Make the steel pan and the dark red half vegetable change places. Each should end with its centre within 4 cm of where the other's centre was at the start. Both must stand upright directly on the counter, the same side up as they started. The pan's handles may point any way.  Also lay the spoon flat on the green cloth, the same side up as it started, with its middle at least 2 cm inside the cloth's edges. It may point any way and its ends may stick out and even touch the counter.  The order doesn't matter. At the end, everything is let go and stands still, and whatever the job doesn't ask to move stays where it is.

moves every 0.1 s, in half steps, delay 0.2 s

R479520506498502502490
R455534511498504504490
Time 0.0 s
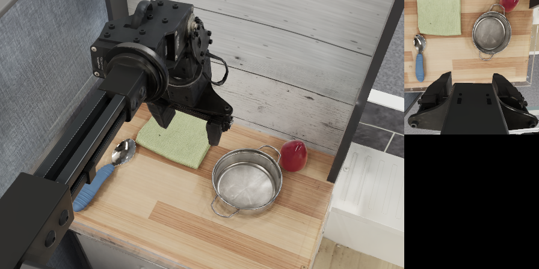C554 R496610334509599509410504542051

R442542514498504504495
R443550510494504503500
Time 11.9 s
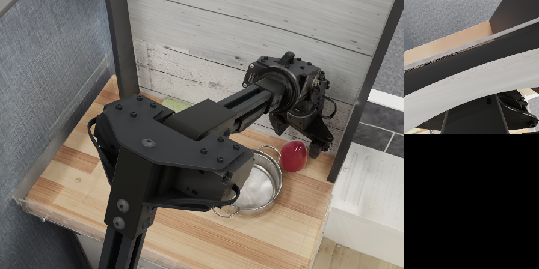C554 R533645354516597516426501567049

R496518500498500500460
R498504500498500500460
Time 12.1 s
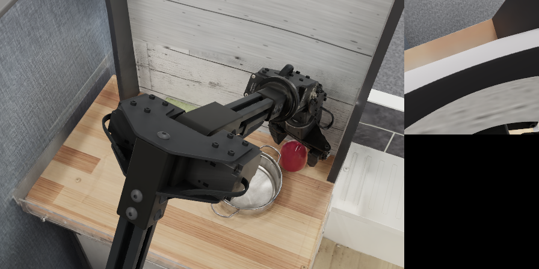C554 R533650355516598515426501567049

R498500500498500500462
R498502498498500500462
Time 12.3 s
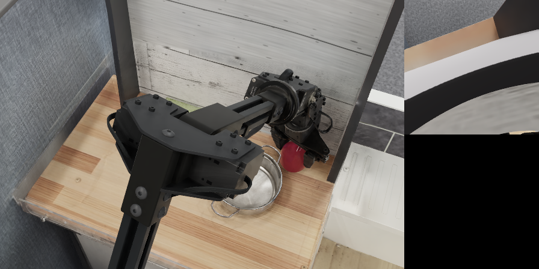C554 R533652355516598515426501567039

R498502498498500500462
R511470493
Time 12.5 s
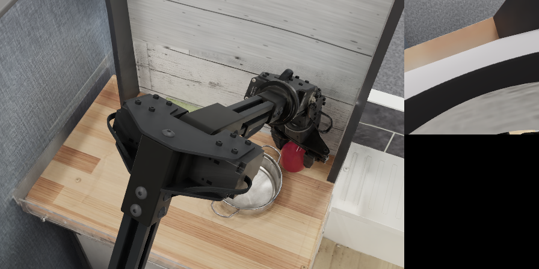C554 R533652355516598515426501567039

R526438487
R519452490
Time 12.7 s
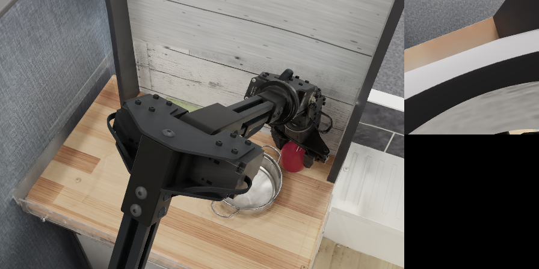C554 R533652355515598515426501567039

R514472498
R504490498
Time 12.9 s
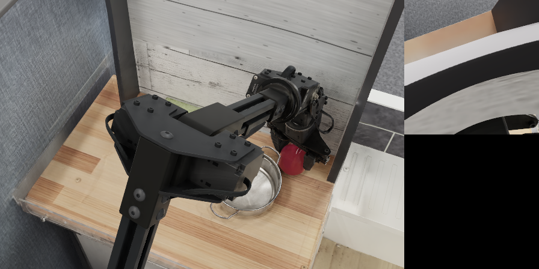C554 R533649353514598512425502567039

R502494500
R502494500
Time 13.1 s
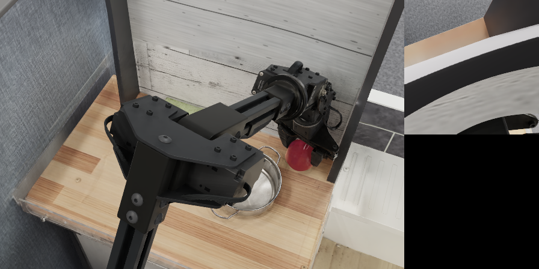C554 R535647353514598513426502567039

R502494500
R500496500
R502496502
R502496500
hold
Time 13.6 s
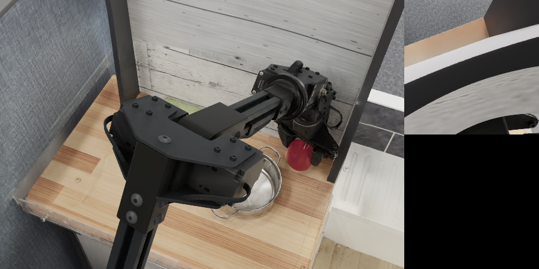C554 R535647353514598513426502567039

hold
hold
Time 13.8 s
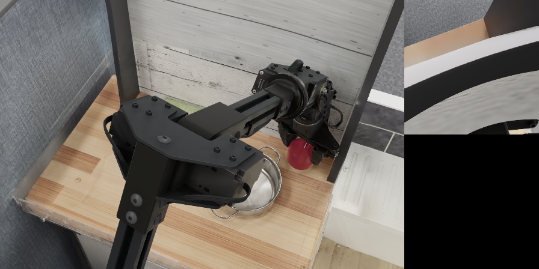C554 R535647353515598513426502567039

hold
R489490475
R475478451
R470470438
R481476456
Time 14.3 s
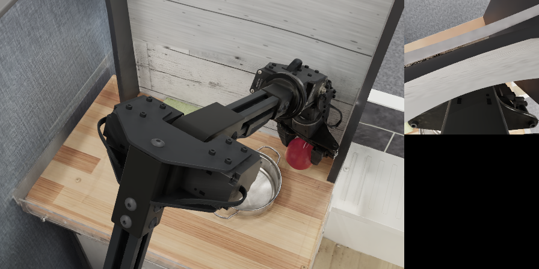C554 R533645350514598513425502567039

R481486454
R474496443
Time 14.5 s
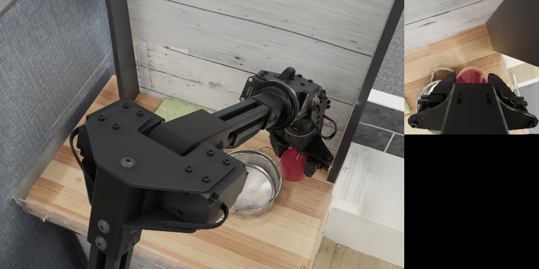C554 R530642344514598512426502567039

R469498432
R477496451
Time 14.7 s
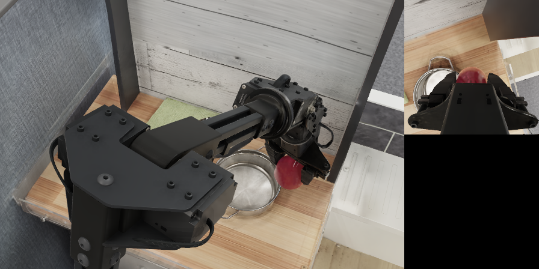C554 R529641341514598513425502567039

R479510455
R477526451
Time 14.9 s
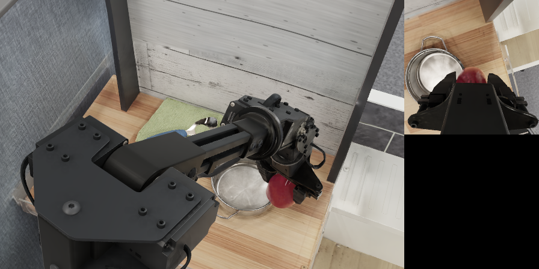C554 R525641333514598512425502566039

R474528447
R478522457
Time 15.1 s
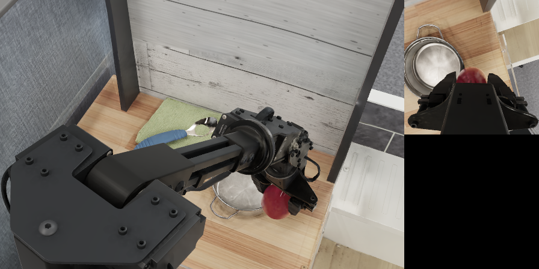C554 R523642329515598513425502566039

R488512477
R494518485
